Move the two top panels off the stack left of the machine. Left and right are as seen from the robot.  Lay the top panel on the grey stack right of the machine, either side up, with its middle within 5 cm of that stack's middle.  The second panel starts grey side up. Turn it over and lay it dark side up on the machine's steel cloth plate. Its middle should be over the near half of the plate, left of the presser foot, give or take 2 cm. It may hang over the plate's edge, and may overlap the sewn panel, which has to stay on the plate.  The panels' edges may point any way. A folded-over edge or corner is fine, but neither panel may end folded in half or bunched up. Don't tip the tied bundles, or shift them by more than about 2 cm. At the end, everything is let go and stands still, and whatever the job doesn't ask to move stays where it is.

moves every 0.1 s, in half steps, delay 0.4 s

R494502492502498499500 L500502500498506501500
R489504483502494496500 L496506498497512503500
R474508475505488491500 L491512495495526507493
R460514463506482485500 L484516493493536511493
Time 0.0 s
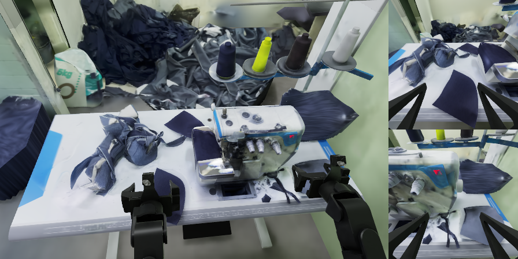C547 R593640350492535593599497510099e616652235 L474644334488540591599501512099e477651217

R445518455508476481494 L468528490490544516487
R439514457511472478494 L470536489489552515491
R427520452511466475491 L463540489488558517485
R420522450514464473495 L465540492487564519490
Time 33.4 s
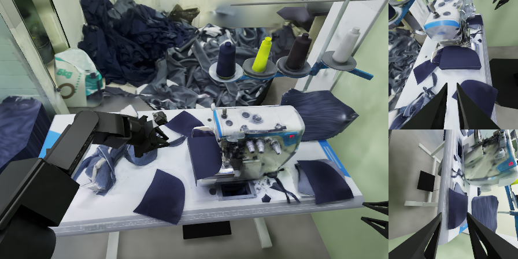C547 R637663325431548555488419557047e684581250 L482628356571563531527517405017e425584275

L495504497
L495504497
L495504497
L495504497
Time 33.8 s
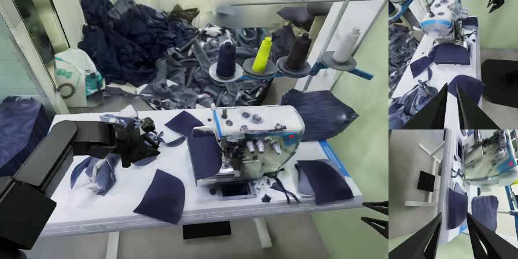C547 R637663325431548555488419557047e684581250 L478627350571563530528514405017e420584268

L495504497
L495504497
hold
hold
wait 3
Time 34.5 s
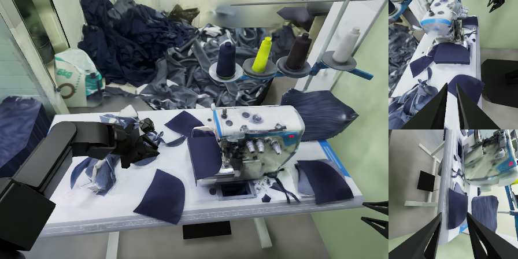C547 R637663325431548555488419557047e684581250 L478627350571563531528514405017e420584268

hold
hold
hold
hold
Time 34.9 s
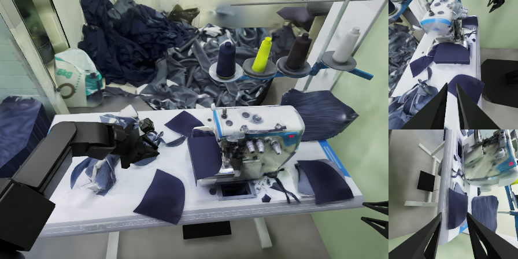C547 R637663325431548555488419557047e684581250 L478627350571563531528514405017e420584267

hold
hold
hold
hold
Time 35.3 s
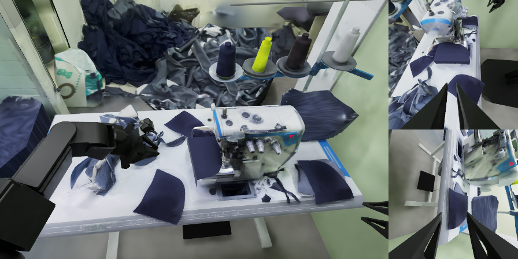C547 R637663325431548555488419557047e684581250 L478627350571563531528514405017e420584267

hold
hold
hold
hold
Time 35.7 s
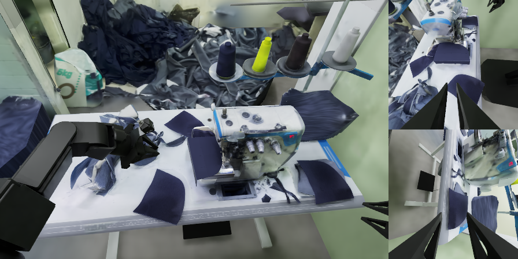C547 R637663325431548555488419557047e684581250 L478627350571563531528514405017e420584267

done
